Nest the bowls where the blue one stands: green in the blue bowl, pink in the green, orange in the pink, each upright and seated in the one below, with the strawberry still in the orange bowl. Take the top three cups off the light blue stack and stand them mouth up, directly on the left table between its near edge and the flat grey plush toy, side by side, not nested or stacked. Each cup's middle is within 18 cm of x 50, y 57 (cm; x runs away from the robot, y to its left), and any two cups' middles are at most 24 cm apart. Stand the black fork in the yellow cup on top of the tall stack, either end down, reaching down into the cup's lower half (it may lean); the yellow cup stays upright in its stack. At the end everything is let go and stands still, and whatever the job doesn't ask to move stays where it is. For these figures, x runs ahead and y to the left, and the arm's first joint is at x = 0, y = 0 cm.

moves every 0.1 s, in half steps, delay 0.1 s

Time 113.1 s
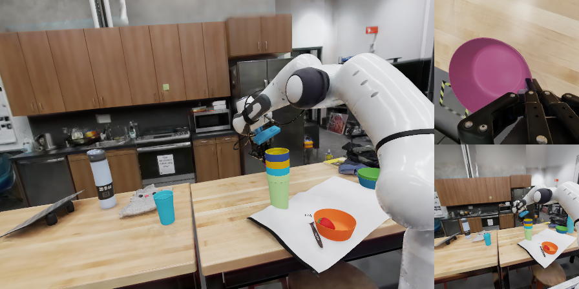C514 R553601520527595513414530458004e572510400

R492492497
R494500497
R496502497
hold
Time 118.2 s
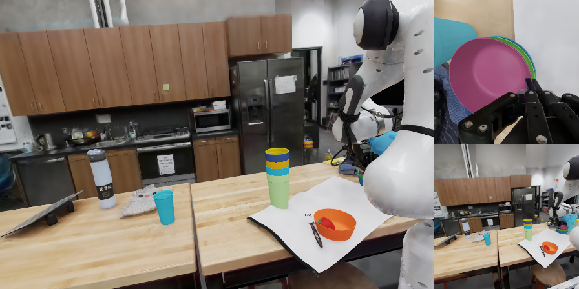C514 R649608467526596513414529457004e601480369

hold
hold
hold
R498500500500502500521
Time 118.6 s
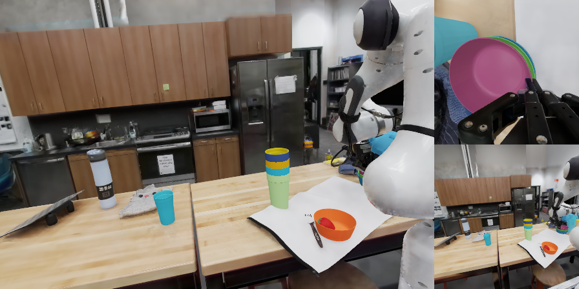C514 R649608467526596513415529457004e601480369

R498500500500502500521
R498500500500502500520
R498500500500502500511
hold
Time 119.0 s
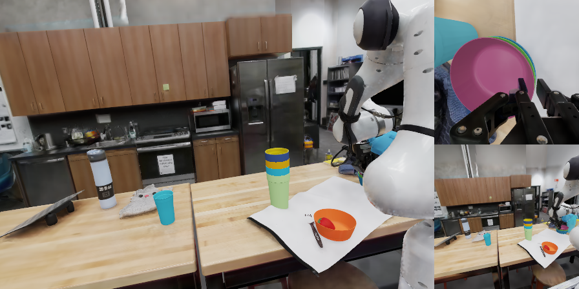C514 R649608467526596513415529457023e601480369

hold
hold
hold
hold
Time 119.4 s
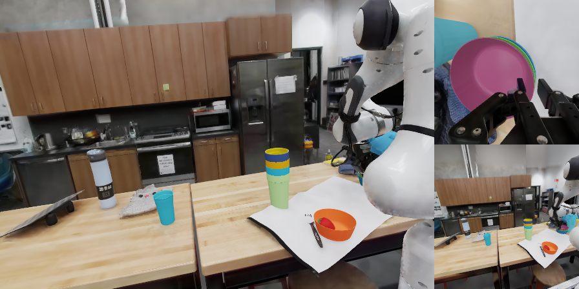C514 R649608467526596513414529458025e601480369

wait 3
R498484498
R496468497
R496428497500500502500
R496392497497502504500
R506352503494504513540
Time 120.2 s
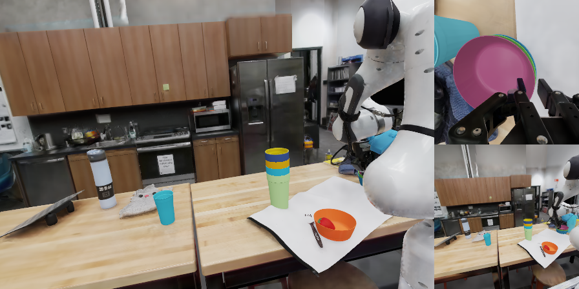C514 R649605467527595513414530458025e601479367

R513328510491504521540
R526320516488506529540
R540324520487506532540
R570352520487506534540
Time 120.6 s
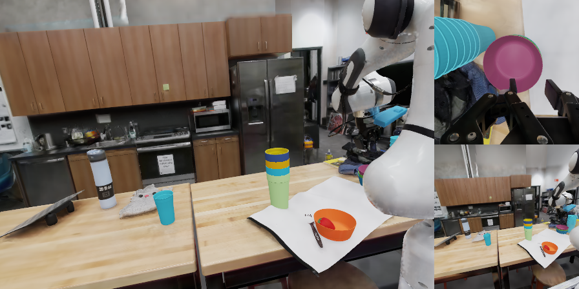C514 R653582468521598508410522462048e600476359

R592380522487504534537
R616424519489502531528
R630462523490500527520
R620494524493498521511
